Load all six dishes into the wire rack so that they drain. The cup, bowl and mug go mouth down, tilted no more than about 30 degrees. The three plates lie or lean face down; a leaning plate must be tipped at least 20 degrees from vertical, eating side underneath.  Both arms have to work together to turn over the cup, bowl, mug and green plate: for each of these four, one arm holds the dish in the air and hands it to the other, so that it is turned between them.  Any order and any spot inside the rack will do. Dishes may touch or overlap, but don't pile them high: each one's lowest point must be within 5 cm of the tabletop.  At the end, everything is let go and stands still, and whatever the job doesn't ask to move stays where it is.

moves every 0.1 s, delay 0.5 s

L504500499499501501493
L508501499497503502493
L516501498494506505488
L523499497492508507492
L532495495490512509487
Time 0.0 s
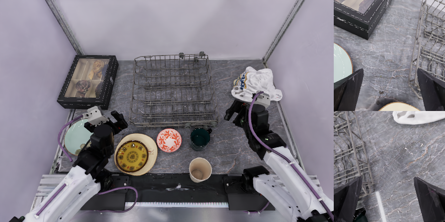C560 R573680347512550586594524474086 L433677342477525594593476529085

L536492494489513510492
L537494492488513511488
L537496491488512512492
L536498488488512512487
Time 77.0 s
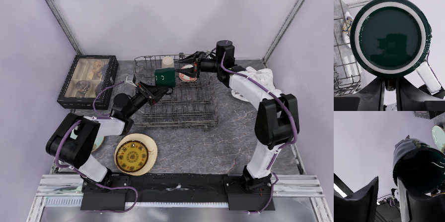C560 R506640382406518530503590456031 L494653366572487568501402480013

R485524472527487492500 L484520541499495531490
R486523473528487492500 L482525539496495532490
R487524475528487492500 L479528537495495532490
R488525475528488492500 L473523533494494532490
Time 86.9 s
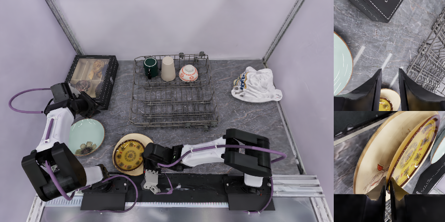C560 R466705305434575506425434506005 L414681354510577563565447555025

R493473505501499507496 L503519454496490484500
R493474505501499508496 L505520454497489484500
R493474505501499508496 L506520454497488483500
R493474505501499508496 L509519460498490484500
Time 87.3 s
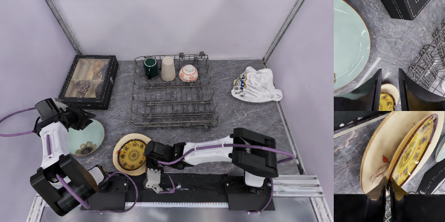C560 R470704306439579505422438507005 L406683343505575566549441564025

R492475504501499508496 L510519460498489484500
R492480502502499507496 L512520460499489484500
R493489500501498505496 L514518467500491485500
R494496500501499503496 L514518468500491485500
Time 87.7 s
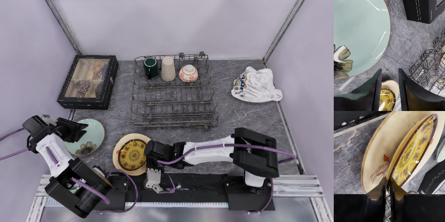C560 R470704306439579505421439508005 L400685332499575566535438570025

R495498500 L517516474502493485500
R496499501 L517516475502492485500
R498500501 L518514483503494486500
R499501500 L521513489503496487500
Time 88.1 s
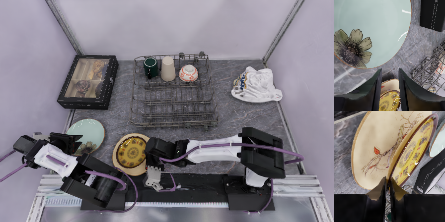C560 R470698307435576505424435508005 L396688319492576564518438576025

R499502500 L520511492504497487500
R500503500 L519511491504496487500
R500503500 L518510493505496488500
R501503500 L519509496505497488500
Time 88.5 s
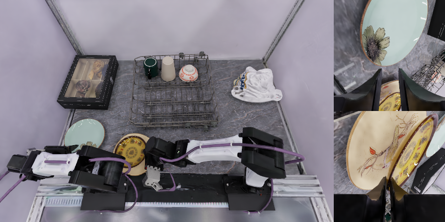C560 R468697307433574505426433507005 L393692309486578561503439579025

R501503500 L520508499506498488500
R501503500 L519507500506498488500
R501503500 L519508500506498488500
R501503500 L519508500506498488500
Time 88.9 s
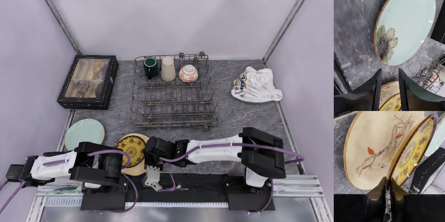C560 R468697307433574505426433507005 L392693305484579560499439579025

R501503501 L520507502506498489500
R501503501 L521505505506499489500
R501503501 L521504507506500490500
R501503500 L521504507506501490500
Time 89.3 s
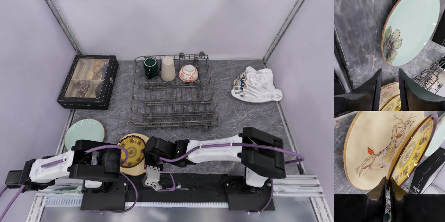C560 R468697307433574505426433507005 L392694302483579559495440580025

R500502500 L520504507506501490500
L520504507506501490500
L518503507506500491500
L512501505505500493500
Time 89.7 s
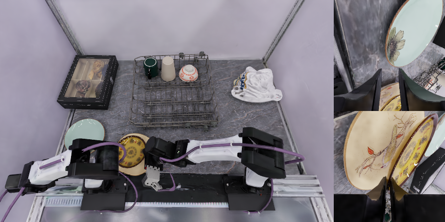C560 R468697307433574505426433507005 L392695301482579558492440579025

L506499503503500496500
L501499502
hold
hold
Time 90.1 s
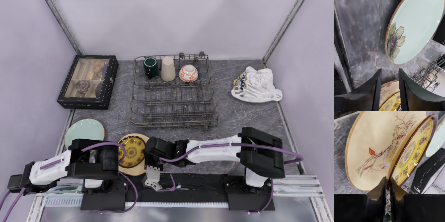C560 R468698307433574505426433507005 L394696302486579560490438578025

L498500499
L498500499
hold
hold
